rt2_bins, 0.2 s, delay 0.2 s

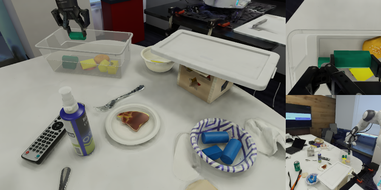R 554 -302 115, -10 -4 -99, -61 79 3, 60. Camera 844 420 405, -51 -57 -65, -74 67 0

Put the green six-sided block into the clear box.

0 128 128 118 128 128 128 198
